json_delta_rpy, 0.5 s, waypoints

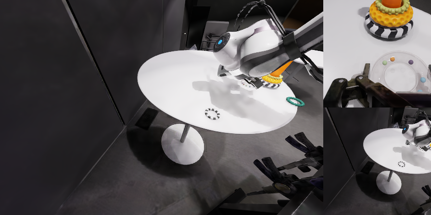R 571 -158 25, -23 -79 -57, -97 25 3, 84. Camera 353 496 329, 62 -30 -73, -43 -90 1

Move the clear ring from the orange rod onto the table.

{"arm": {"position": {"x": 5.2, "y": -1.3, "z": -11.6}, "rotation": {"roll": -0.6, "pitch": -1.8, "yaw": 0.5}, "grip": 0.51}}
